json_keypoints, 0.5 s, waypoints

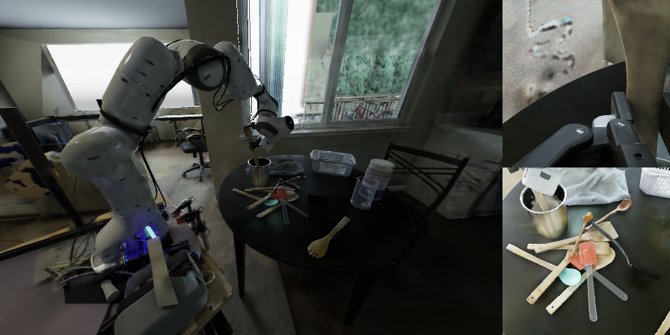R 662 159 237, 4 83 -56, 99 -10 -6, 22. Camera 11 -574 592, 58 67 -45, 75 -66 -3
{"arm": {"points": [657.1, 59.4, 304.6, 641.4, 160.7, 238.7, 683.4, 156.6, 236.0]}}

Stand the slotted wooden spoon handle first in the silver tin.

{"arm": {"points": [652.7, 40.6, 252.9, 649.9, 141.8, 187.8, 669.9, 139.8, 186.8]}}
